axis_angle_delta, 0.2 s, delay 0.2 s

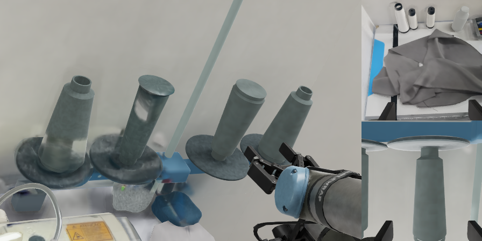R 683 -607 100, 100 7 0, -7 100 0, 88. L 380 357 297, 49 -1 -87, -2 -100 1, 88. Camera -2 197 710, 65 -56 -52, -44 -83 34

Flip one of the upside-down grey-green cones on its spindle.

right position: 7.0 0.9 -1.0; rotation: 0.29 0.82 -0.49 0.1; gripper: 8.7
